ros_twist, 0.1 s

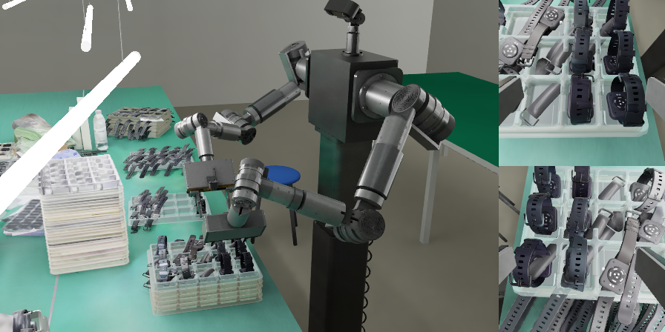R 518 143 199, 4 63 -77, 100 -7 0, 79. L 534 323 193, -8 -70 -71, -99 11 1, 80. Camera 936 1619 903, -32 -88 -34, -94 34 0

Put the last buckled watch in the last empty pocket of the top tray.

finished: true
